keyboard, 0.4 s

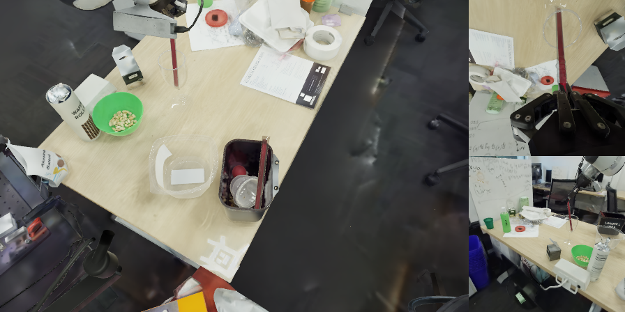R -163 531 683, 10 85 52, -98 -1 20, 6. Camera 845, 1 89 46, 100 -1 0

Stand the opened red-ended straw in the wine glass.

> f4 x6
